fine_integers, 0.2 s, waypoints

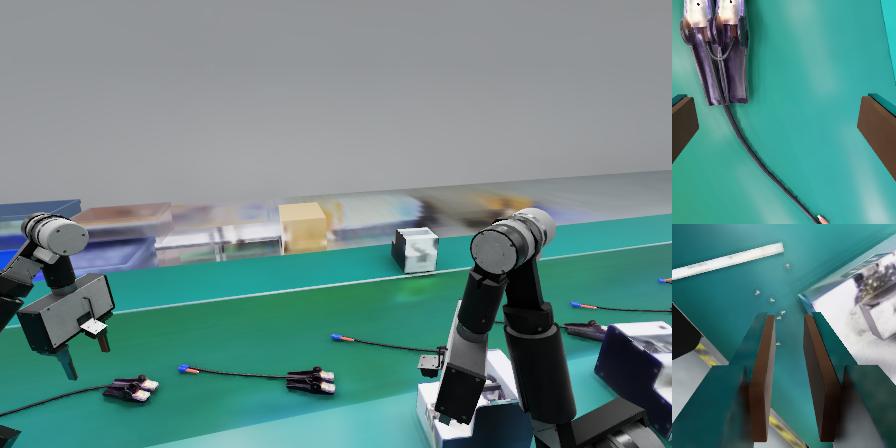R 490 -164 180, 11 7 -99, 90 -42 7, 12. L 648 524 146, 0 0 -100, -99 17 0, 70. Base. Camera 117 -1 626, 94 1 -34, 0 -100 -2
48960,-16381,17952,-26393,-16895,-2043,1168,64847,52396,14619,20251,-23987,-15,6989,0,0,0

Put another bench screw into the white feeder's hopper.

49117,-16100,17204,-25863,-17850,-1972,1109,64850,52422,14634,20251,-23990,-16,6931,-7,-1,-1
